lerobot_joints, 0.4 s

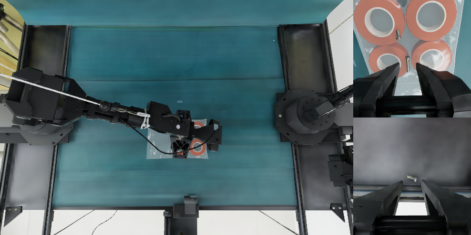R joints 116 -10 58 7 40 109, -183 -577 20, 0 -8 -100, 100 3 0, 25. L joints -9 34 -11 0 66 -5, -74 -20 34, 0 0 -100, -100 8 0, 23. Camera -155 -6 781, 20 0 -98, 0 -100 0
{"right_j1.pos": 116.0, "right_j2.pos": -10.0, "right_j3.pos": 58.3, "right_j4.pos": 7.3, "right_j5.pos": 40.1, "right_j6.pos": 108.6, "right_grip.pos": 37, "left_j1.pos": -8.6, "left_j2.pos": 33.6, "left_j3.pos": -11.0, "left_j4.pos": 0.2, "left_j5.pos": 66.2, "left_j6.pos": -4.6, "left_grip.pos": 34}

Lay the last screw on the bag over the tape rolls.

{"right_j1.pos": 116.2, "right_j2.pos": -7.4, "right_j3.pos": 59.8, "right_j4.pos": 7.5, "right_j5.pos": 35.5, "right_j6.pos": 109.7, "right_grip.pos": 38, "left_j1.pos": -8.4, "left_j2.pos": 28.0, "left_j3.pos": -7.3, "left_j4.pos": 0.2, "left_j5.pos": 64.6, "left_j6.pos": -4.4, "left_grip.pos": 37}
